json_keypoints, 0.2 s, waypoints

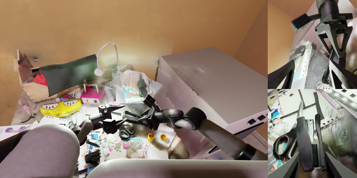R 421 22 70, 24 79 -56, 90 -40 -19, 39. L 389 99 161, 49 -86 -17, -59 -18 -79, 55. Base. Camera 64 58 618, 72 0 -70, 1 -100 1
{"right": {"points": [392.1, -73.0, 137.3, 394.1, 34.0, 75.6, 447.1, 10.1, 64.3]}, "left": {"points": [330.0, 201.8, 181.1, 366.7, 92.3, 131.4, 410.5, 105.7, 190.3]}, "base": [0.0, 0.0, 0.000]}

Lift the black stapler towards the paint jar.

{"right": {"points": [393.8, -87.1, 143.6, 385.6, 20.3, 84.5, 433.4, 2.5, 69.4]}, "left": {"points": [328.7, 200.2, 181.3, 364.9, 90.5, 131.4, 409.4, 104.2, 190.9]}}
